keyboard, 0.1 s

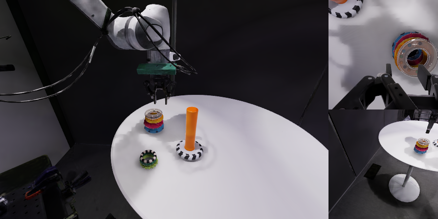R -20 275 575, 1 100 -2, -99 2 17, 47. Camera 428, -1 48 88, 100 2 0

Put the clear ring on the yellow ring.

> r4 x1
